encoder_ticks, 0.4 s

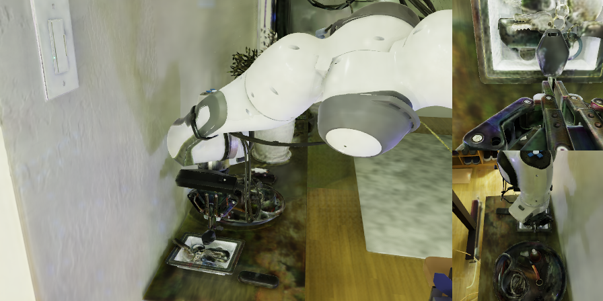R joints -3 74 -45 -73 56 127 36, 607 -408 66, 3 -2 -100, 100 -8 3, 8. Camera 405 508 622, 17 -92 -36, -98 -18 0
2015,2887,1541,1215,2690,3496,2453,8

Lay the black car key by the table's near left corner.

2132,2743,1531,928,2739,3572,2388,0
